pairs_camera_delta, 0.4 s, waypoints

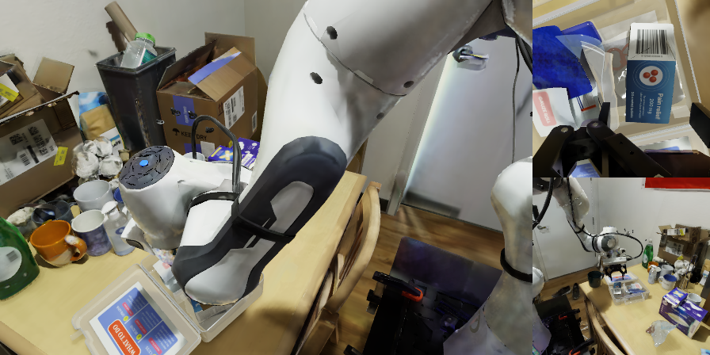R -128 211 653, 5 66 75, 46 65 -60, 76. Camera 673, 0 -80 -60

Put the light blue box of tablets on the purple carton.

position x=+4 y=+43 z=+46 rotation rx=-1.1 ry=+0.5 rz=-0.3 grip=+1
